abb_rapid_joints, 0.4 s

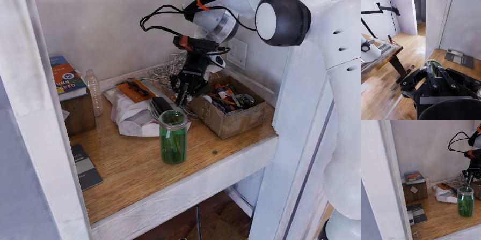R joints -14 42 -3 -80 39 74 40, 558 22 215, -45 76 -48, 87 49 -5, 17. Camera -81 509 756, 64 -48 -60, -60 -80 0
MoveAbsJ [-14.1,42.5,-2.8,-80.5,39.0,73.7,40.0], vmax, fine, tool0;
g_MoveTo 17.2;

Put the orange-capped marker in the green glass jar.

MoveAbsJ [-14.1,37.7,-4.4,-81.1,30.2,77.7,32.1], vmax, fine, tool0;
